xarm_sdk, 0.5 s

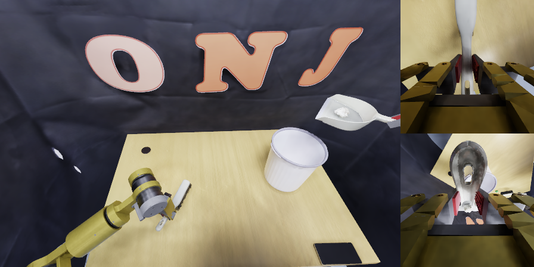R 567 -688 474, 37 48 -80, -77 64 3, 25. L 375 129 140, 13 -6 -99, -40 -92 0, 18. Base. Camera 58 -1 912, 71 0 -70, 0 -100 0
right.set_servo_cartesian([566.8, -688.5, 474.3, 177.7, 37.0, -131.2])
right.set_gripper_position(257)
left.set_servo_cartesian([375.2, 128.8, 140.3, 180.0, -8.4, -23.8])
left.set_gripper_position(185)
base.move(0.0, 0.0, 0.0)

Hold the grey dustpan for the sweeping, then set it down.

right.set_servo_cartesian([565.1, -663.4, 453.8, 177.0, 26.4, -126.1])
right.set_gripper_position(0)
left.set_servo_cartesian([375.1, 128.9, 140.2, 180.0, -8.5, -23.8])
left.set_gripper_position(0)
base.move(0.9, -0.5, -0.1)
